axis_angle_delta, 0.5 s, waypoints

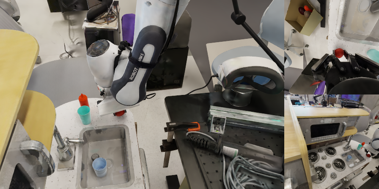R 516 -322 26, -11 -15 -98, 98 17 -14, 42. Camera 487 277 697, -7 -71 -70, -99 10 0

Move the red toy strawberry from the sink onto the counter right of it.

position: 0.0 -0.2 0.0; rotation: -0.86 0.50 0.13 0.2; gripper: 6.6
